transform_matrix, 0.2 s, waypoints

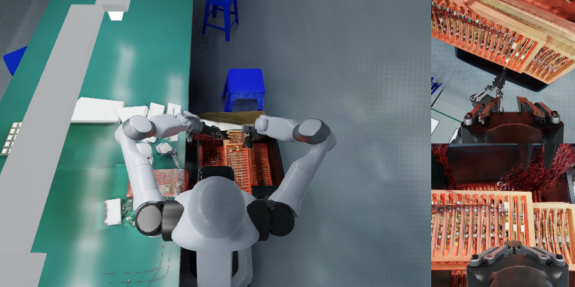R 511 -177 -61, 5 27 -96, 100 1 5, 1. L 531 -85 40, 0 -84 -54, 89 25 -38, 31. Camera -143 10 1265, 46 -1 -89, -1 -100 1
right matrix: -0.018 0.999 0.046 0.511 0.962 0.005 0.272 -0.177 0.271 0.049 -0.961 -0.061; gripper: 0.001
left matrix: -0.451 0.892 0.004 0.531 0.483 0.248 -0.840 -0.085 -0.750 -0.377 -0.543 0.040; gripper: 0.031

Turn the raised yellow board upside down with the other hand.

right matrix: -0.018 0.999 0.042 0.515 0.940 0.003 0.340 -0.177 0.340 0.045 -0.939 -0.053; gripper: 0.000
left matrix: -0.247 0.969 0.006 0.532 0.529 0.139 -0.837 -0.084 -0.812 -0.204 -0.547 0.040; gripper: 0.030
